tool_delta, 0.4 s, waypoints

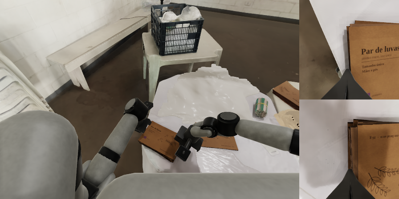R 131 615 297, -29 96 -5, -81 -22 54, 0. L -31 614 390, 31 94 13, 81 -19 -56, 0. Base. Camera 630, -1 72 70, 100 1 0

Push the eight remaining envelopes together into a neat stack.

R503504503502500501500 L500501501498500500500 B500500500
